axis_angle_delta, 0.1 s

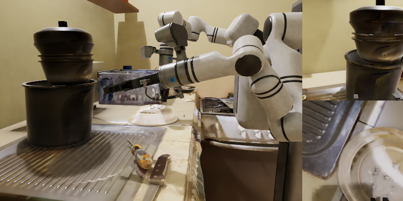R 356 -36 90, 3 8 -100, 44 -90 -6, 15. L 430 327 182, 94 -25 -25, -25 -97 1, 62. Camera 213 907 262, 20 -96 -18, -98 -20 -1

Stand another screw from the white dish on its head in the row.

right position: -0.1 0.4 -0.3; rotation: -0.92 0.39 -0.02 3.9; gripper: 1.6
